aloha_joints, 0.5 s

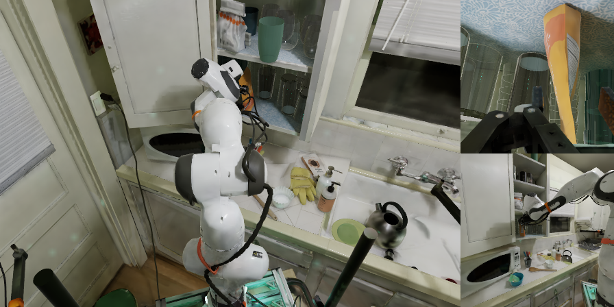R joints -21 -8 8 -113 -40 143 47, 643 -211 502, 54 -54 -65, 62 77 -12, 51. Camera -440 91 1193, 71 -17 -68, -24 -97 0
[-0.375, -0.134, 0.139, -1.969, -0.691, 2.500, 0.816, 0.58]

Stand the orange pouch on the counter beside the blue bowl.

[-0.385, 0.021, 0.122, -1.802, -0.668, 2.524, 0.759, 0.54]
